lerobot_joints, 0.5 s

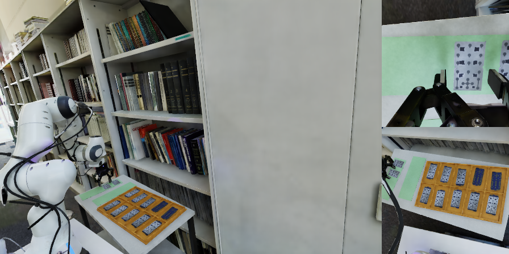R joints 47 35 -8 -117 18 154 133, 466 382 0, 0 8 -100, 96 -29 -3, 60. Camera -245 -837 643, 81 53 -25, 52 -84 -12
{"j1.pos": 47.1, "j2.pos": 34.6, "j3.pos": -7.6, "j4.pos": -116.6, "j5.pos": 18.1, "j6.pos": 153.6, "j7.pos": 132.5, "grip.pos": 68}

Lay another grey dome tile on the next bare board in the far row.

{"j1.pos": 48.1, "j2.pos": 37.5, "j3.pos": -8.0, "j4.pos": -114.7, "j5.pos": 18.2, "j6.pos": 155.5, "j7.pos": 134.0, "grip.pos": 68}
